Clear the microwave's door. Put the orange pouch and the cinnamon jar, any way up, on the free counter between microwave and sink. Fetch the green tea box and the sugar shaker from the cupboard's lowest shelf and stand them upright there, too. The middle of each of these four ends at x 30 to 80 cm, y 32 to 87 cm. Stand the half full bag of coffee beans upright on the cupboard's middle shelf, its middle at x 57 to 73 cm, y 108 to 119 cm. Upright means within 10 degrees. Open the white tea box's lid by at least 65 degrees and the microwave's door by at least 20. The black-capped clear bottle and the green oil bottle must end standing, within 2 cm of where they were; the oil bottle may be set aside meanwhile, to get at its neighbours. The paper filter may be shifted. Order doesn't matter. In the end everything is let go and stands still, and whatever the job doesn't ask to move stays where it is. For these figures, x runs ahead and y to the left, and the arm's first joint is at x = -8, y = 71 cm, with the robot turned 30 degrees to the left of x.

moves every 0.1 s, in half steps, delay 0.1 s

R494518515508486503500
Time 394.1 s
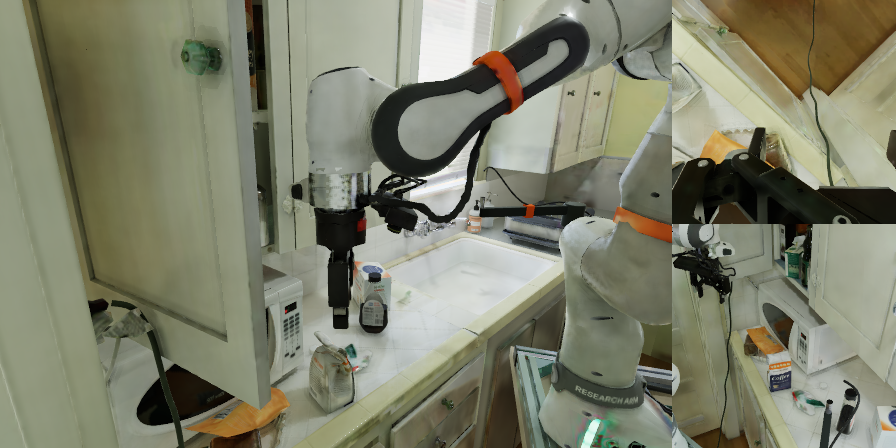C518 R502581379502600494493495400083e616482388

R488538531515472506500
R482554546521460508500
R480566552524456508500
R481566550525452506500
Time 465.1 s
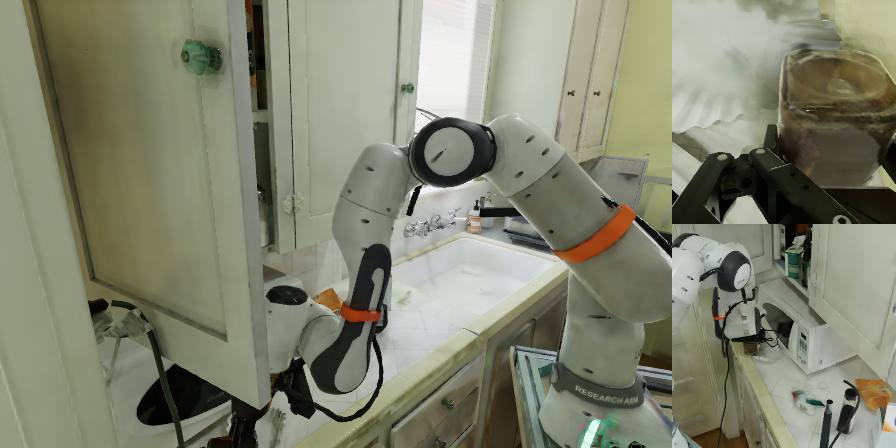C518 R449663390466594492525501403068e544523412

R507518497
R508518499
R514488501
R519458501
R523428502
R529398504
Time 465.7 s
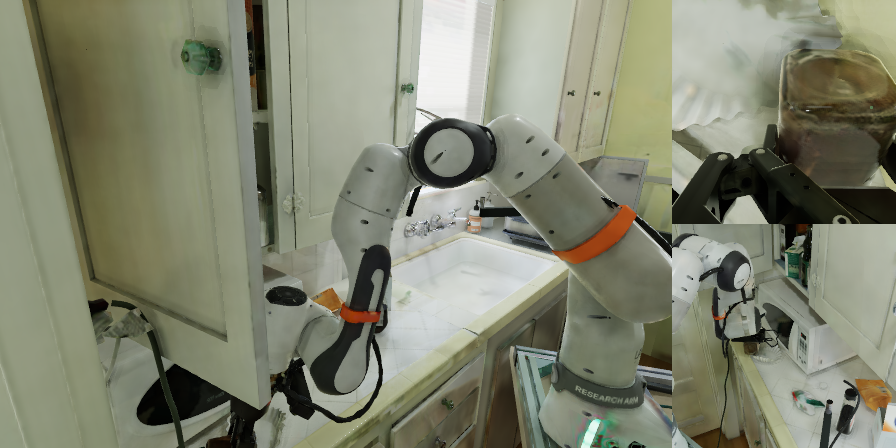C518 R449663390466594492525500403068e544522412

R527400507
R526414512
R526436512
R525452506
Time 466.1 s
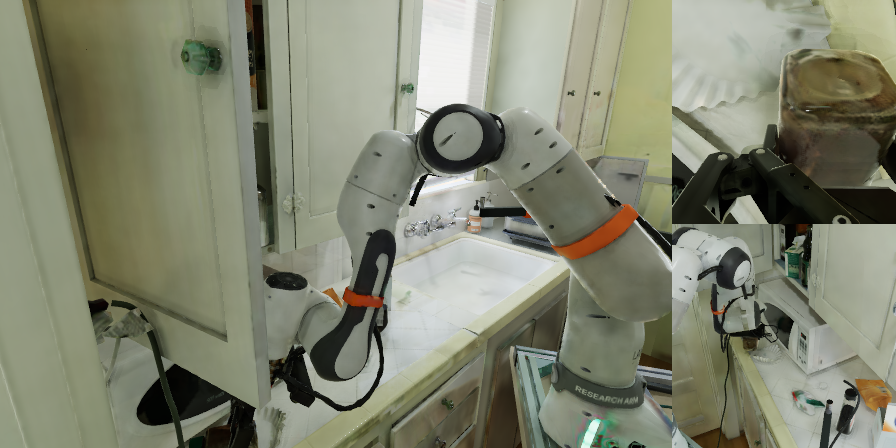C518 R450656390467594491524500403068e548517414

R518460506
R509468504
R502476504
R498486503
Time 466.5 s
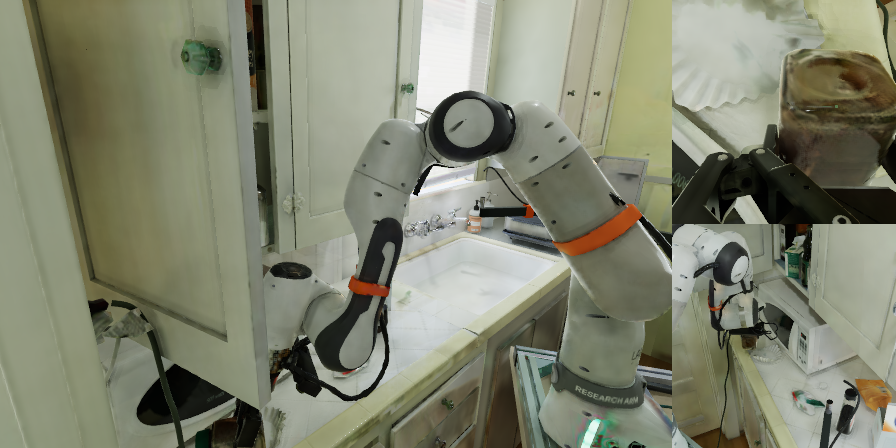C518 R453651391468594492525500403068e551514415

R494496501
R494502501
R493504500
R493504500
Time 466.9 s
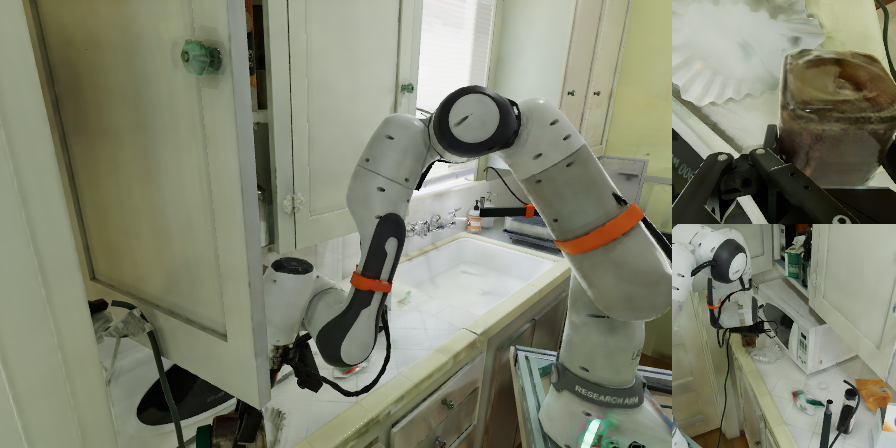C518 R453650391468594492525500403068e552512414

R493504500
R493504500
R493504500
R493504500
R493504500
R493504500
R527474517499516502490
R560442536499530502490
R593412553500544503490
R619386561502552504490
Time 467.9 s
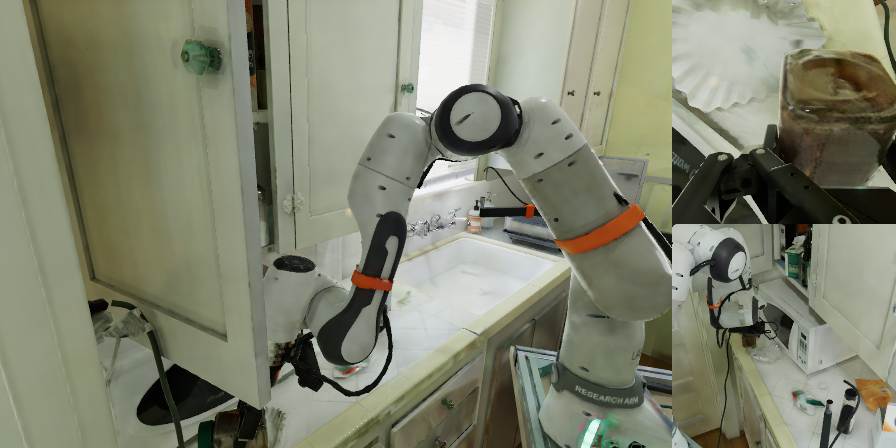C518 R456648394467594494516499401068e556508413

R603402545503540502490
R610398543505542504490
R616396545502546504490
R615408549502548504490
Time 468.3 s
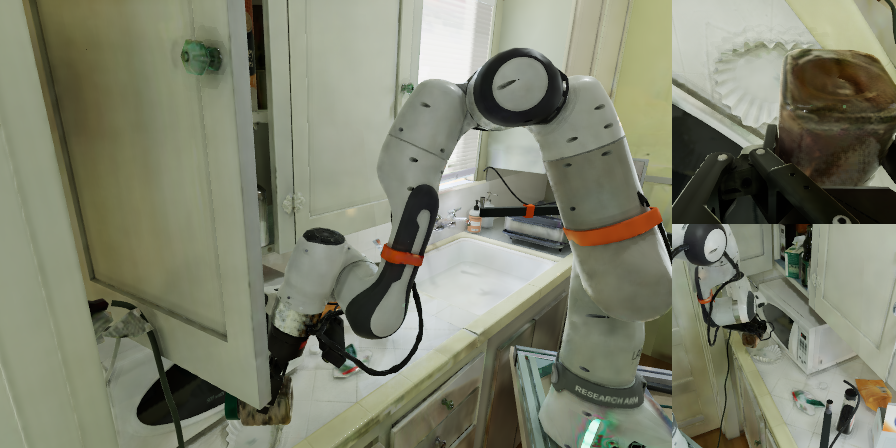C518 R468635402466594502495500400068e568496407

R612416554502546504490
R606426555502544504490
R601442558503544502490
R596452562503544502490
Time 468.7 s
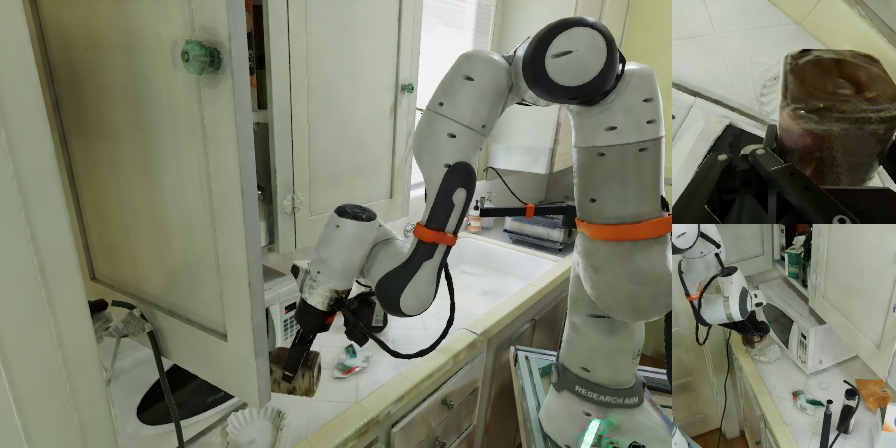C518 R481626411466594509475501403068e581488402

R590460563503542502490
R585472567502540504490
R582480572502538504490
R580488578504538505490
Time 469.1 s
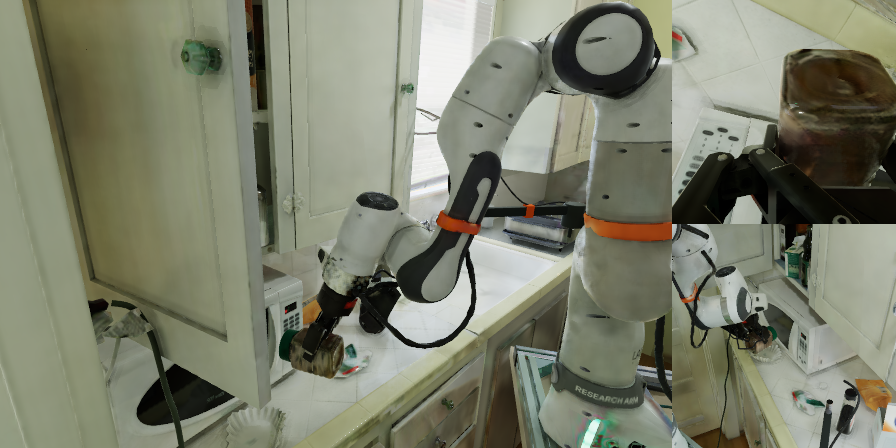C518 R491623421468593516456501410068e589485400

R561490556502528504490
R558496557502528504490
R555500557502530504490
R561504569504532505490
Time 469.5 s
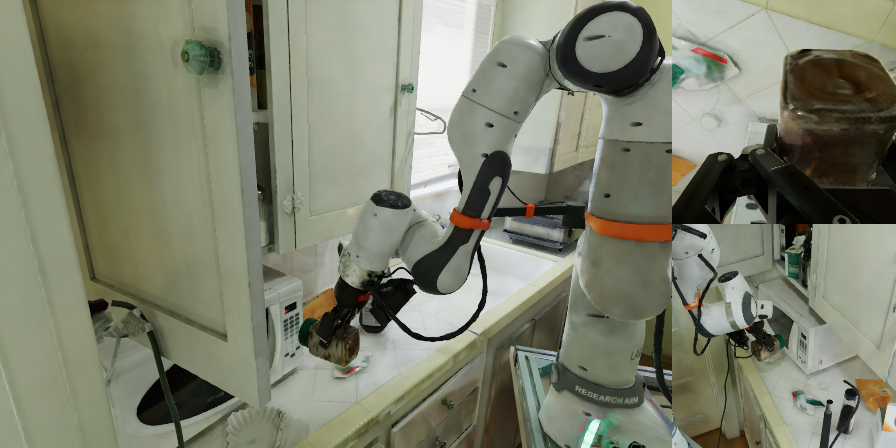C518 R499624431471593521443501418068e592484402

R552502558502526504490
R554508559502526504490
R555514557499528504490
R559522562499530504490
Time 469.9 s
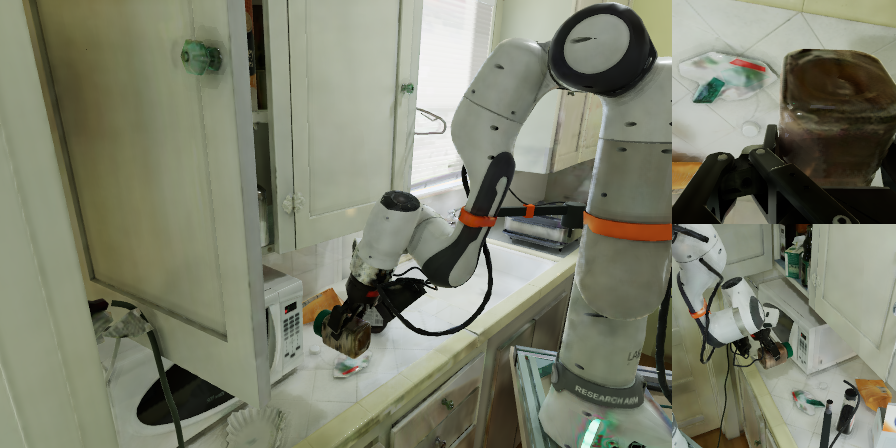C518 R506626441474593527433502426068e593484404

R548520550499524504490
R545524550499524504490
R543526553499524504490
R547532561499528504490
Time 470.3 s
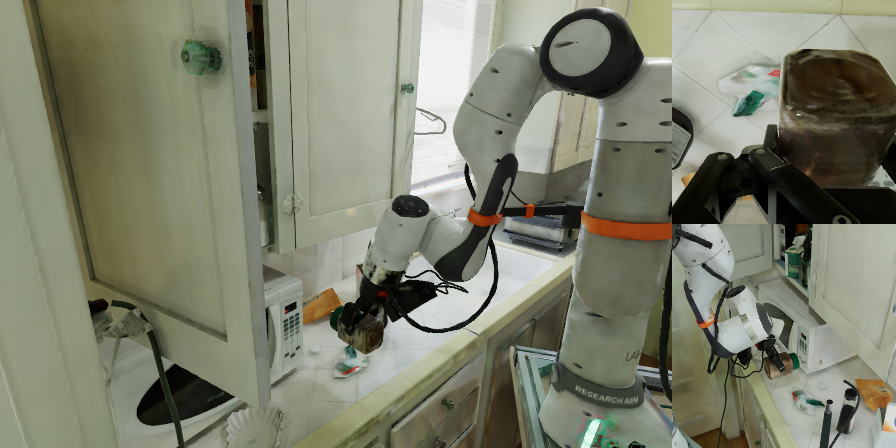C518 R514630450477593530424502435068e593485407

R538528550498522503490
R540532551498522503490
R541536552498522503490
R548542557498524503490
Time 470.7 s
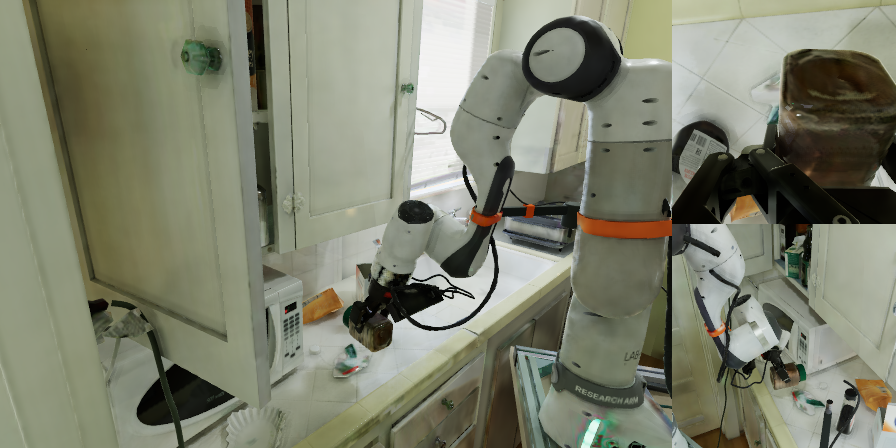C518 R521635458481592533417503445068e590487412

R540534547498520503490
R542538548496520505490
R542540551496520505490
R551544556495524504490
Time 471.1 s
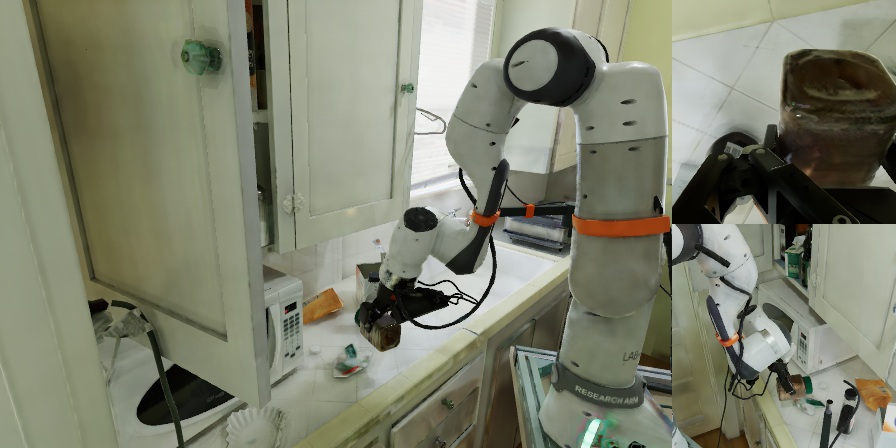C518 R528640466484592535411503454068e588489418

R540536544495518504490
R543540543495518504490
R544542544495520504490
R551546552495524504490
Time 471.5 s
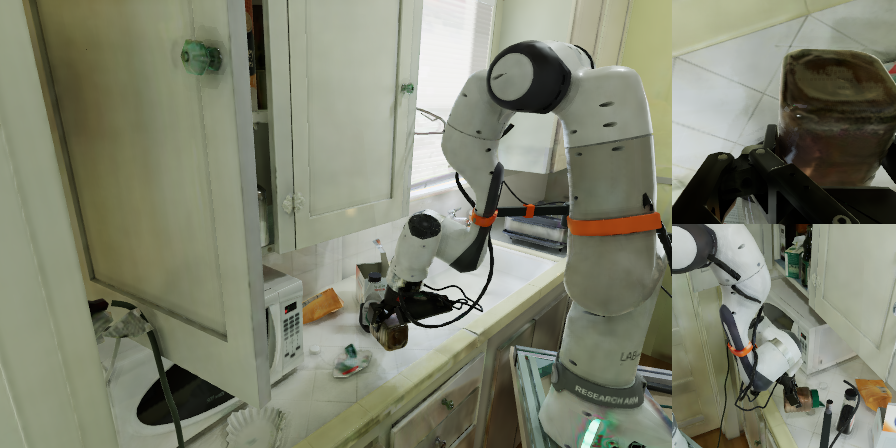C518 R535646475488592536407502463068e586493424

R539538541495518504490
R530548530495514504490
R519552519495510504490
R512556511498508503490
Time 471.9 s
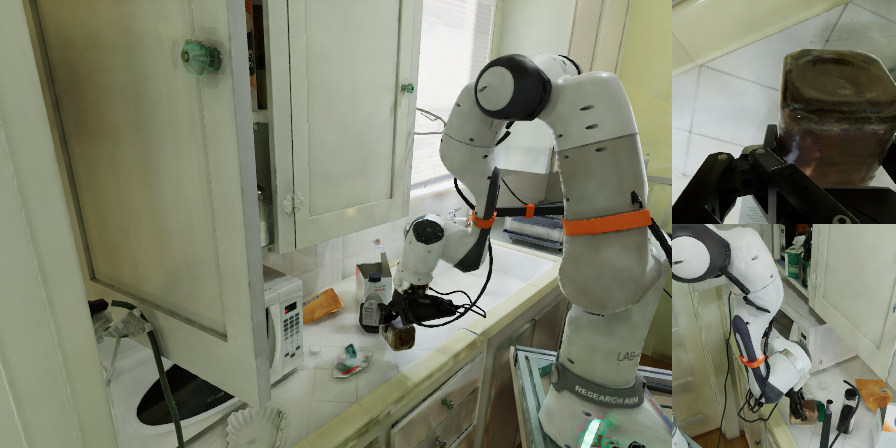C518 R541652481491593536404502472068e584496431

R506544505498504503490
R503540500
R500534497
R502530497
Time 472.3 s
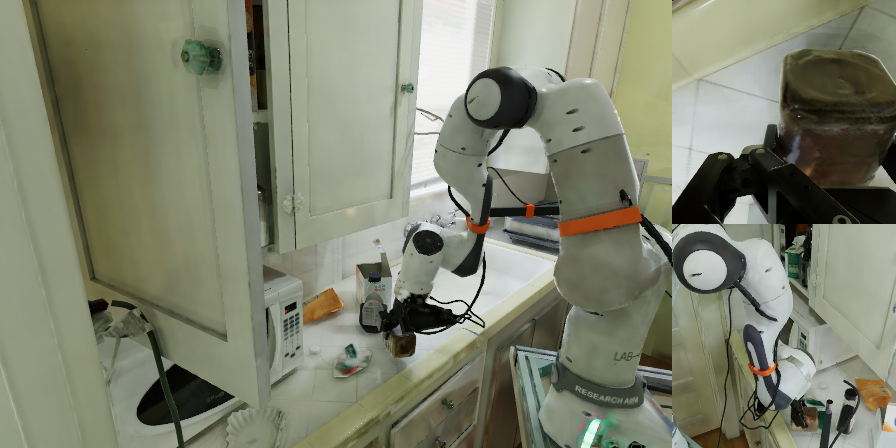C518 R542658482491593536404501473068e582501436

R502526497
R504524495
R504522495
R504522495
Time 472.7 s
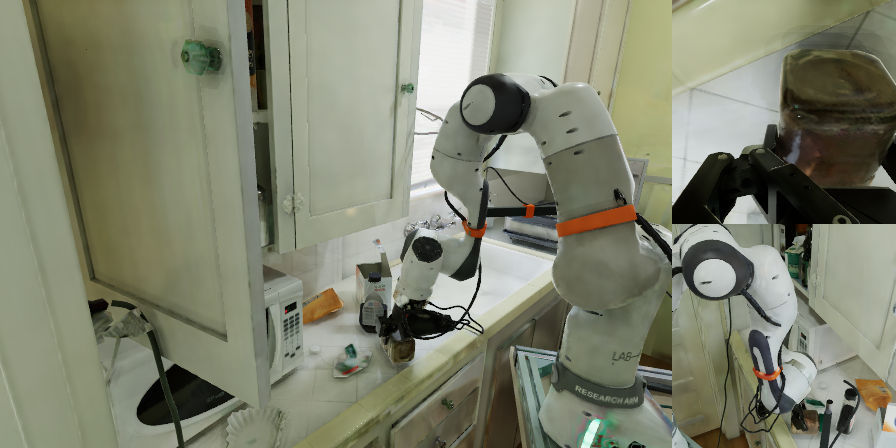C518 R542662483491593536404501473068e582503439

R505516494
R505514494
R505510494
R506510492497502500516
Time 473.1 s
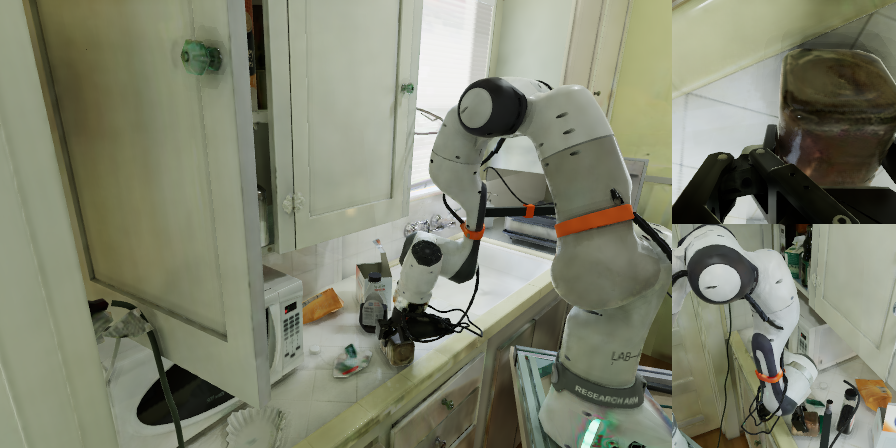C518 R541664483491593536404501473068e582504440

R506510492497502500516e511504513
R506510492497502500516e509504511
R507510490496502502510
R511510488
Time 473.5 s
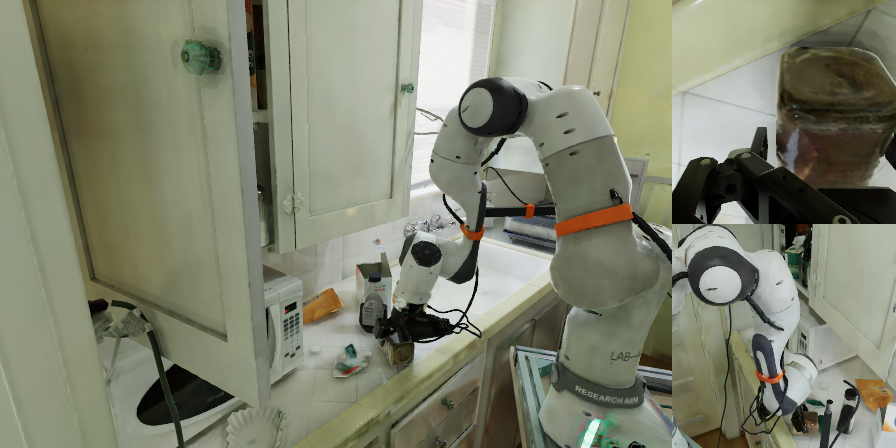C518 R541664483491593537403501474083e582505441

R508508489
R507504490
R503500492
R502498494
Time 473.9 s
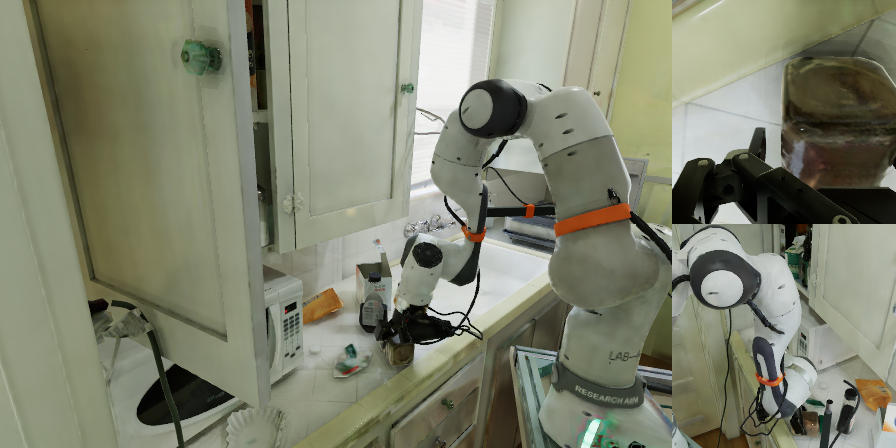C518 R542665482491593535403500474083e583505443

R501496496
R501496496
R502496497
R502496497
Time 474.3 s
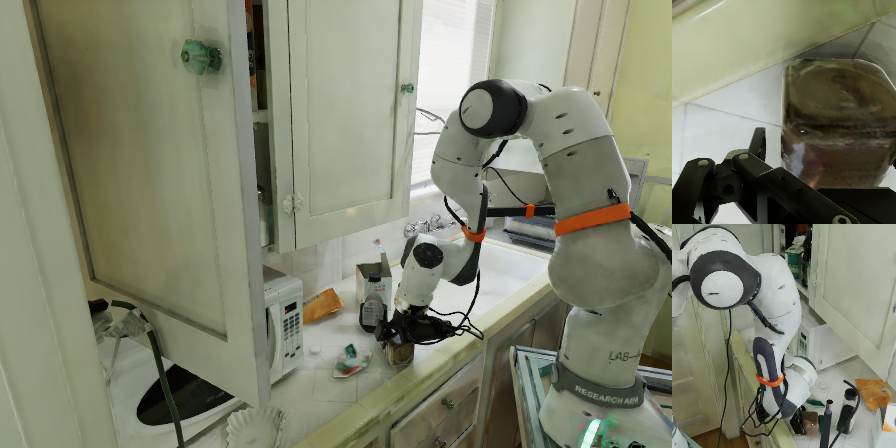C518 R542665482491593535403500474083e583505443

R501496498
R500496500
R500496500
R500496500
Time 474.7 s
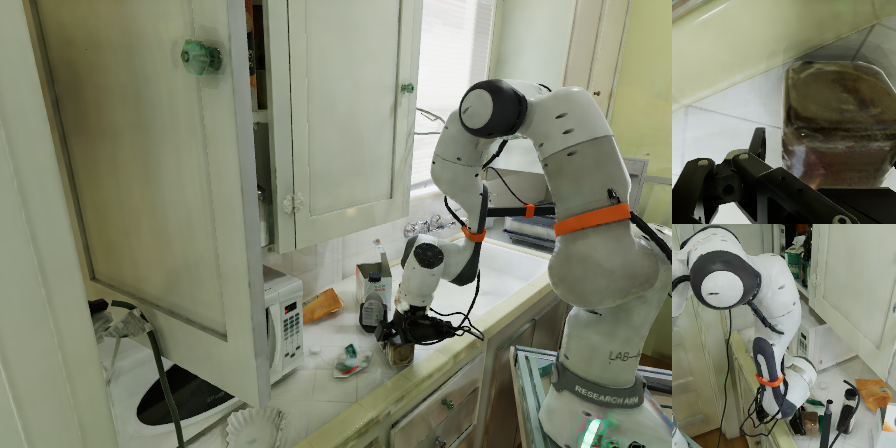C518 R542665482490593535403500474083e583505443

R500496500
R500496500
R500496500
hold
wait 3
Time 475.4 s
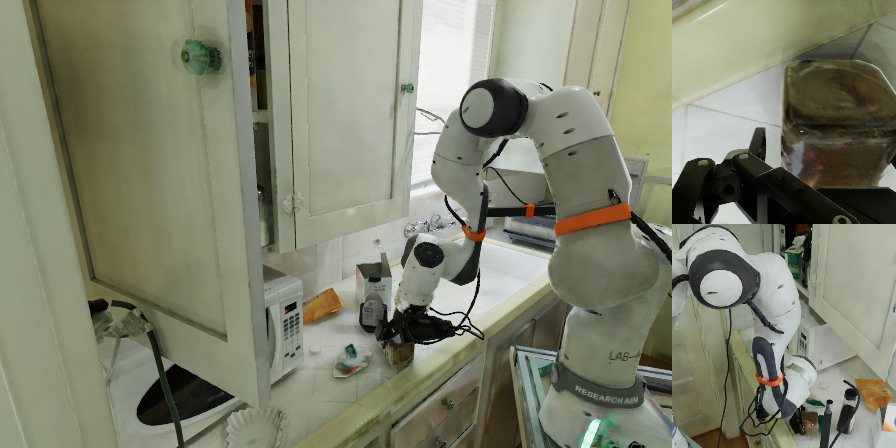C518 R542665482490593535403500474083e584504441

hold
R503468492
R505436484
R506404477501498498500
R509384474
R487394471510484493500
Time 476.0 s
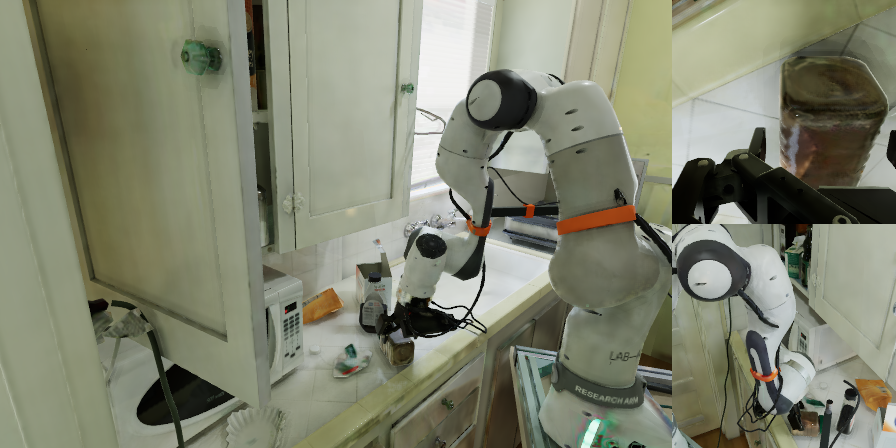C518 R542658480490594533403499474083e585500437

R467410467517470487500
R450436466520460482500
R444458472522456479500
R442470478525454476500
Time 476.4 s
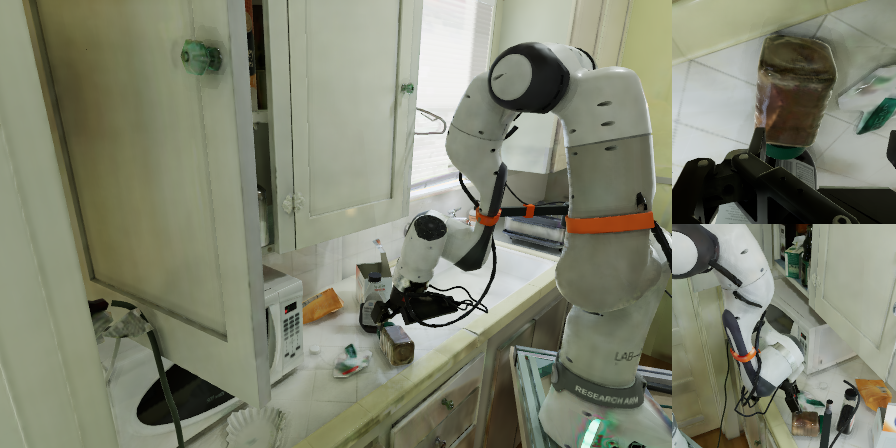C518 R535644474488591538409505458083e588492423

R441476482526454474500
R439476483526454472500
R436476483526454472500
R437474481526456472494
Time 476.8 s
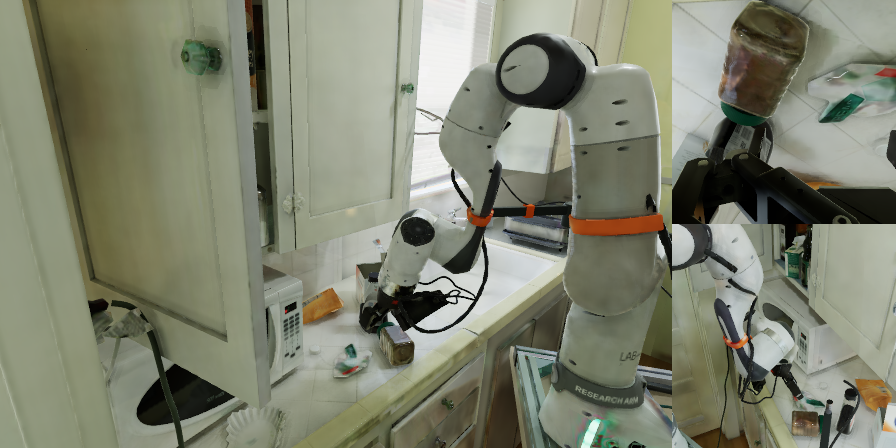C518 R525641470487588546423520439083e586490418

R439472483526456472494
R439470483525456469500
R436468483525456469500
R436466483525456469500
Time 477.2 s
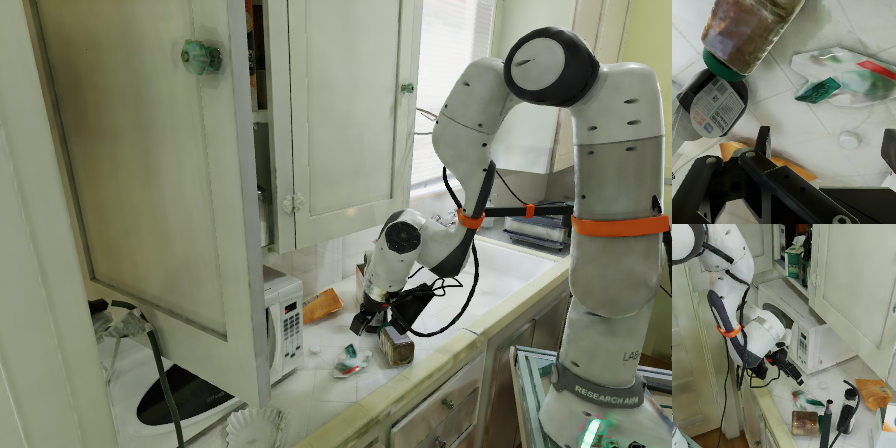C518 R517636466487584553442537427077e585489413

R436464483525456469500
R437464481525456469500
R437464481525458466500
R439462478525458466500
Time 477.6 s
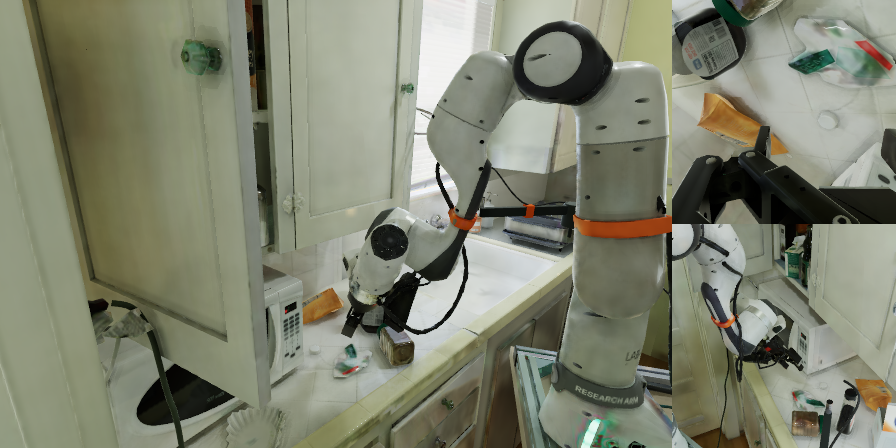C518 R508631462485579559466552422077e584488410

R440460477525458466500
R443458476525458466500
R444456474525458466500
R447456474525460466500
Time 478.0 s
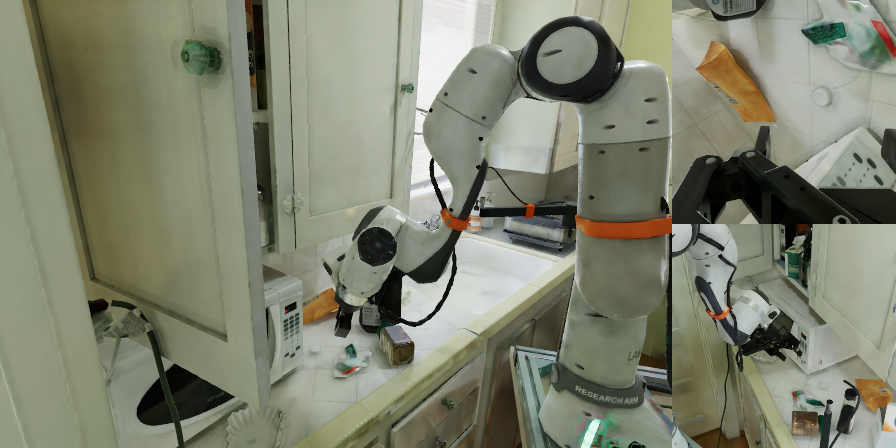C518 R500625458482574565492565424077e584488406

R448454472526460467500
R450452471526460467500
R451452469527460466500
R450450466526462464500
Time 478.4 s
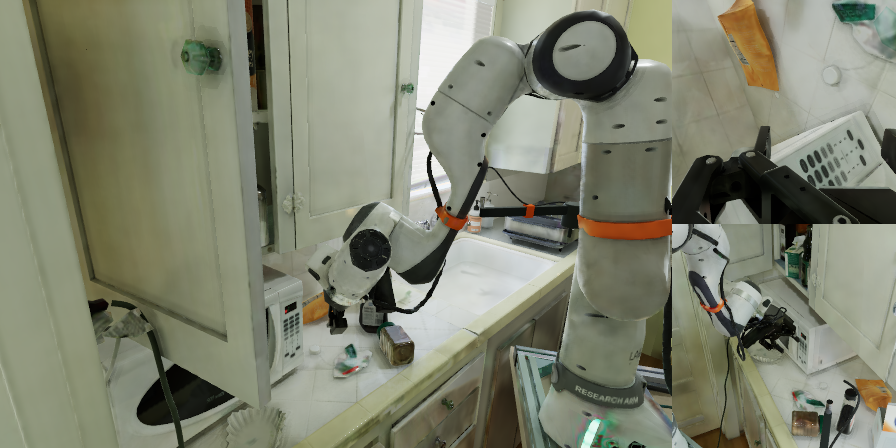C518 R493618454477568570517573434077e584487403

R450448466526462464500
R449448465526464464500
R450446466526464464500
R451446465527464463500
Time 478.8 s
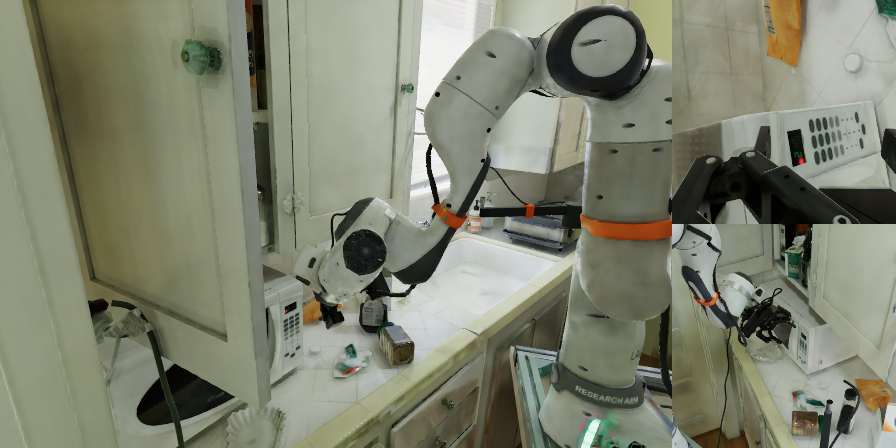C518 R487612450473563573538576448077e585486400

R450446464527464463500
R450444464527466463500
R449442461527466463500
R449442461529466464500
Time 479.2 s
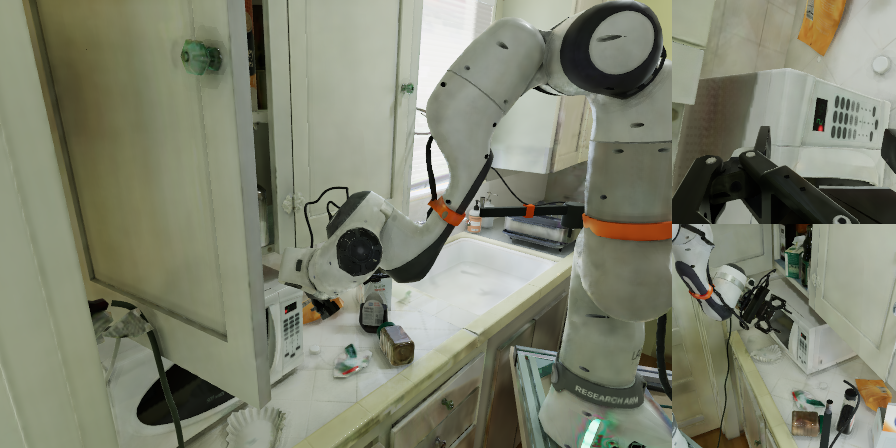C518 R480603445468557576559575469077e587486398

R449440461529466464500
R449440461530468462500
R448438462530468462500
R447436461530468462500
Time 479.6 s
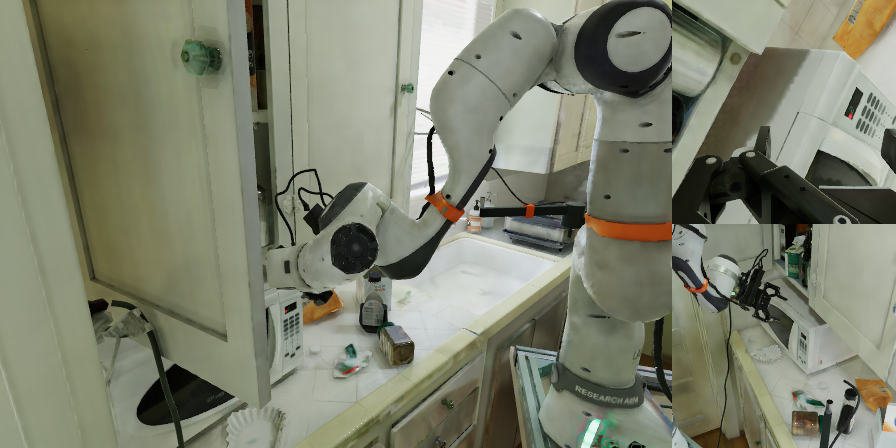C518 R473594440462551577574567492077e588485395

R446436458528468461500
R446434458530470462500
R446434458530470462500
R446434458530470462500
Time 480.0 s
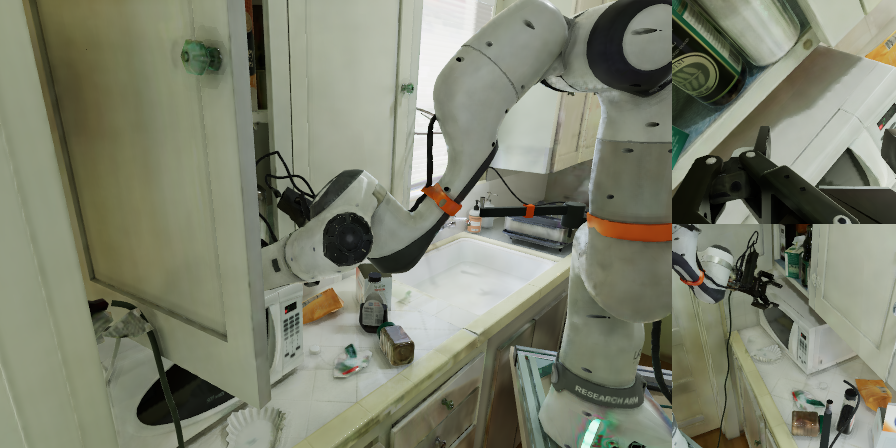C518 R465583434456545578583553516077e589485394

R446434458530470462500
R446434458531472463500
R445432457531472463500
R443434456534472463500
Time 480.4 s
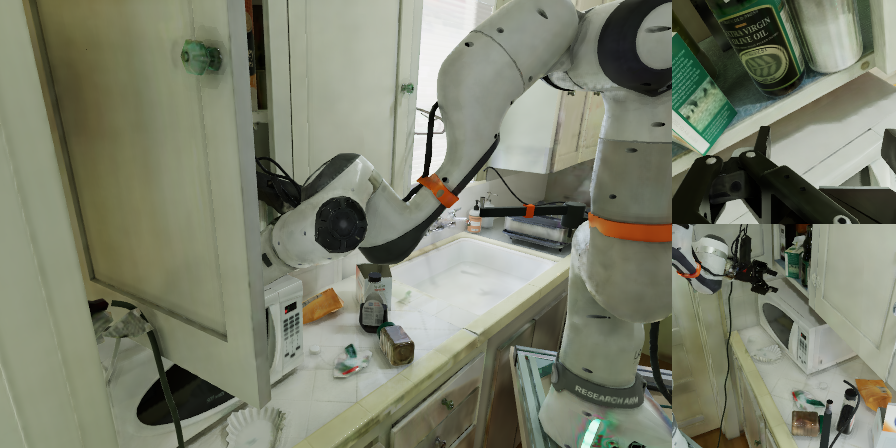C518 R458572429451541577586535537077e590484392

R442434458534472463500
R441434459536472464500
R441432459536472464500
R454454472526480474500
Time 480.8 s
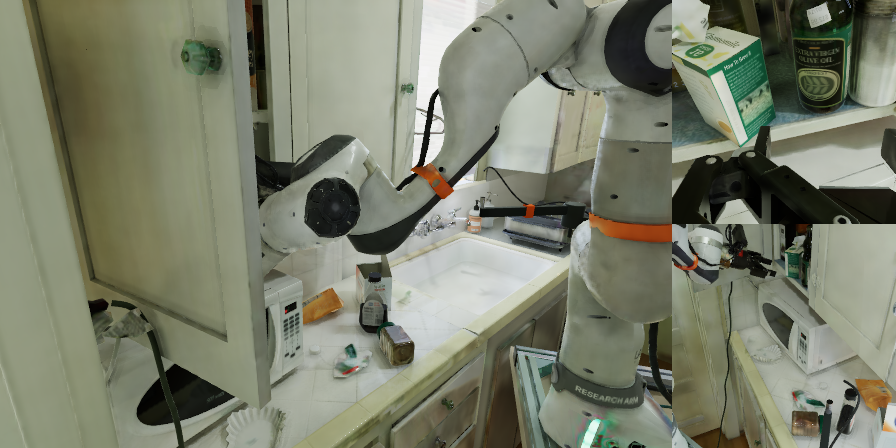C518 R450560422444535575582509556077e591484391

R469478482515490483500
R481496491507496490500
R486506495505500494500
R486508495502500494500
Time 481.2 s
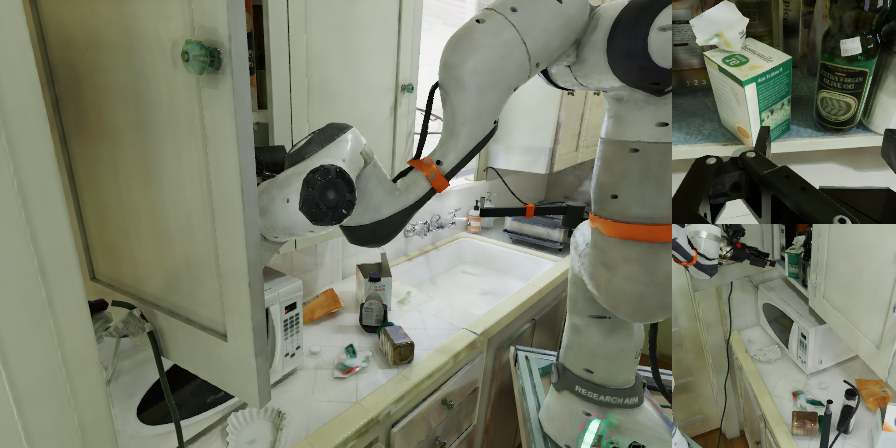C518 R448556421443534575580502560077e590484391

R487508493
R487508493
R488510496
R491508499
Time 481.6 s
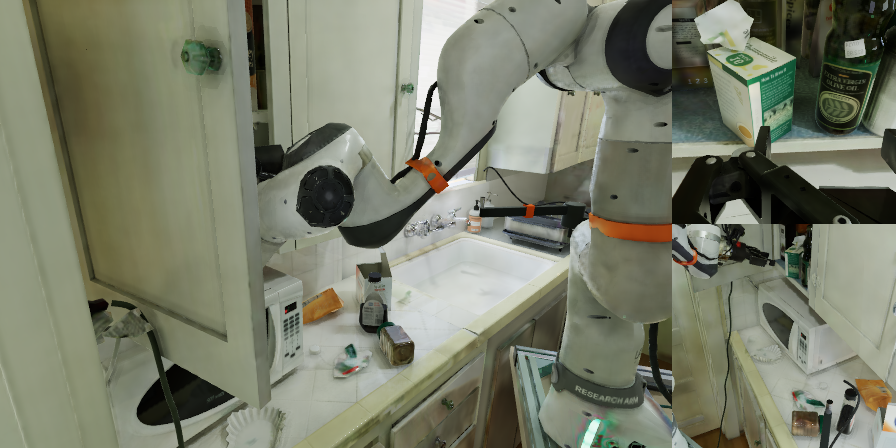C518 R447556420443534575579500561077e590485391

R496506502
hold
hold
R504500501
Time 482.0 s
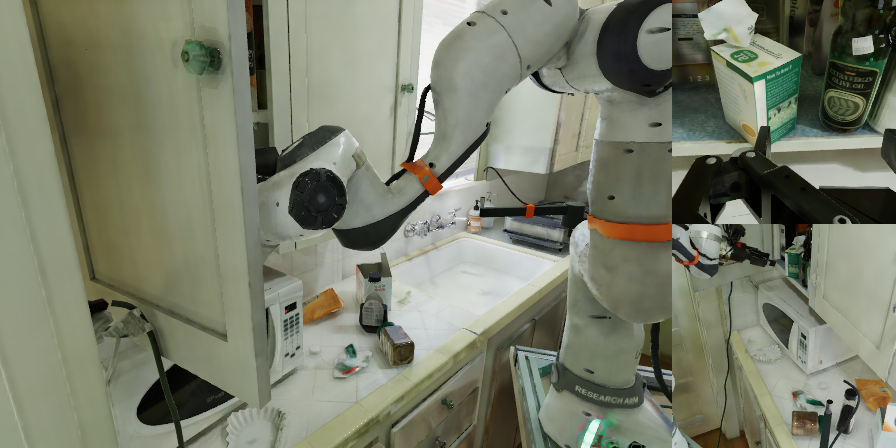C518 R445557420443534575579499561077e588485392

R504500501
R504500501
R504498501
R504498501
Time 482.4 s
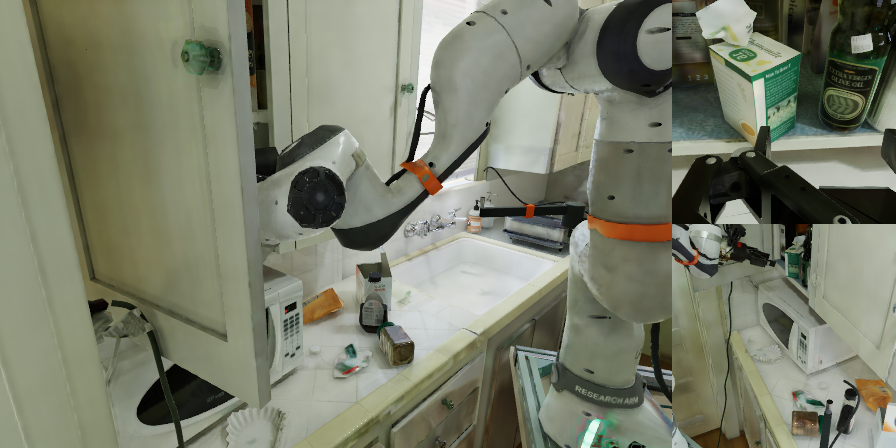C518 R446557420444535575580500560077e588485392

R503498500
R503498500
R503498500
R499474539510502507500
R495450575519502514500
R489428608529502521500
R484420621531502525500
R479432614527502524500
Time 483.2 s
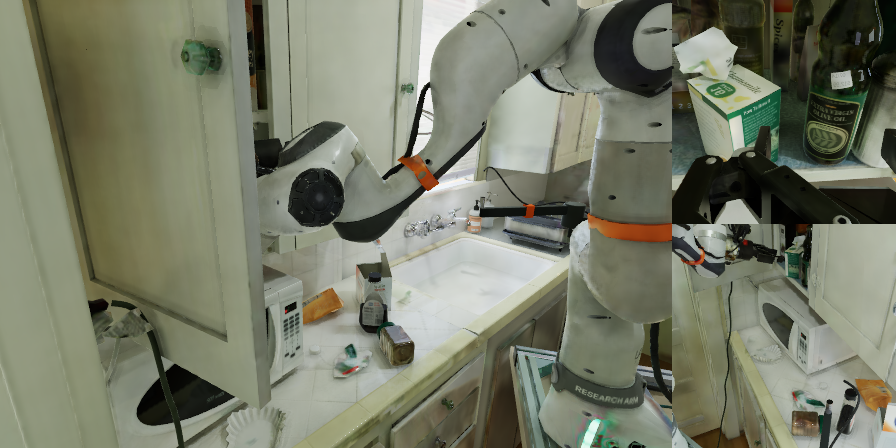C518 R445549433444522580581498558077e589485393

R476442601522500521500
R474458577517500517500
R463476565512498514500
R456492554507496510500
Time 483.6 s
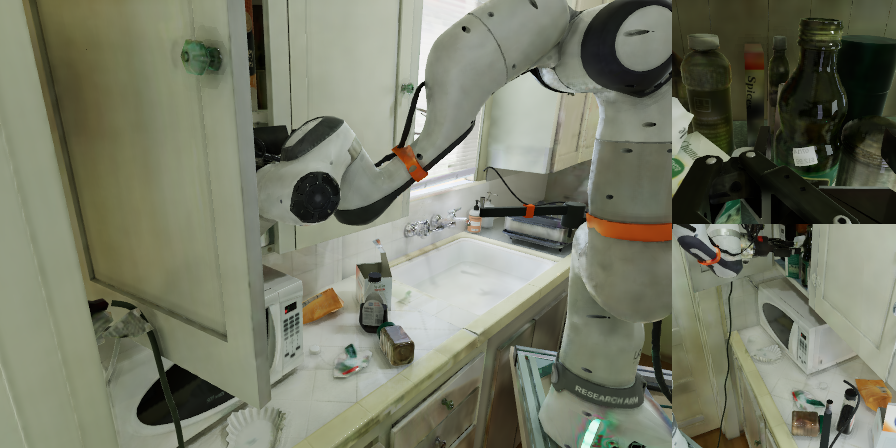C518 R444540447444510582583498556077e588485395

R450502548503496507500
R458506534501496506500
R460508528499496504500
R461510523499494504500
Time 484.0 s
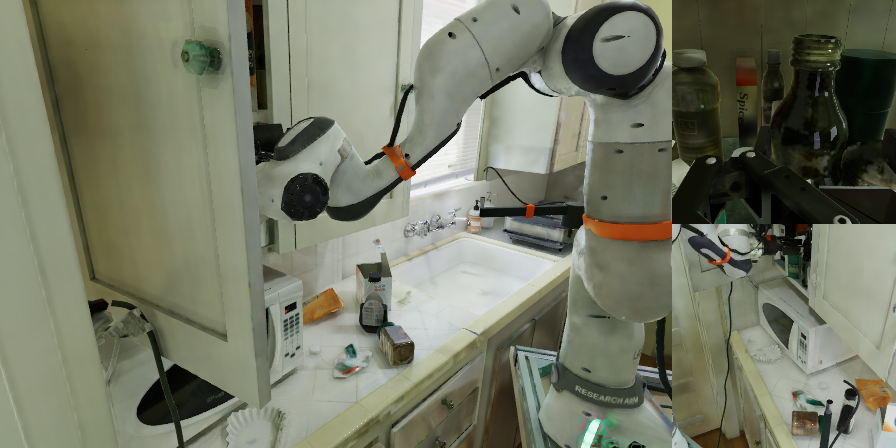C518 R441540452445508583583498555077e585486397

R462510525499494504500
R465510521500494503500
R466510523500492503500
R466510520500492503500
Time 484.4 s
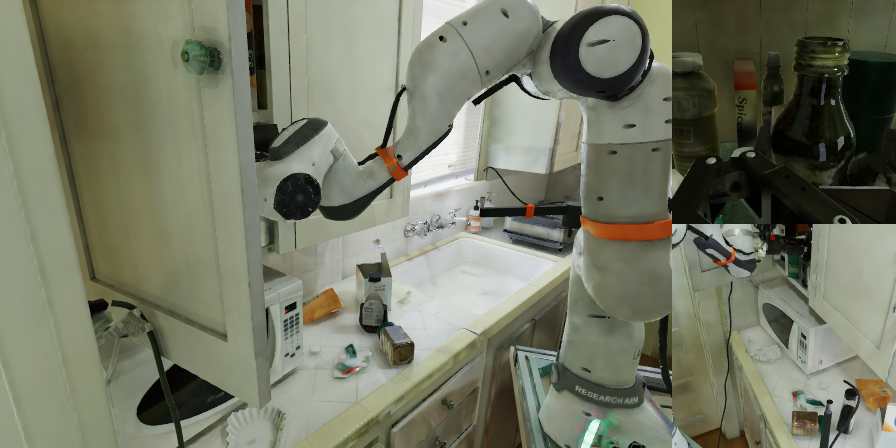C518 R438540455445507583583498555077e582487399

R468510521499492502500
R469512522498494503500
R473512517498494503500
R475512511499494502500
